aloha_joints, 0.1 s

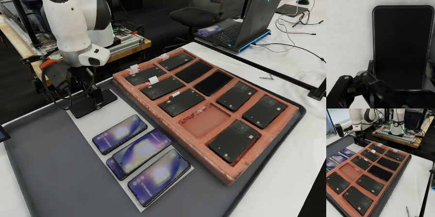R joints -57 22 14 -147 -22 168 -105, 342 -272 13, 1 0 -100, -99 11 -1, 75. Camera 858 -480 466, -47 54 -69, 74 67 2
[-0.994, 0.388, 0.246, -2.559, -0.382, 2.933, -1.838, 0.86]

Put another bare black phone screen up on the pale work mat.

[-0.990, 0.393, 0.244, -2.553, -0.379, 2.934, -1.832, 1.00]
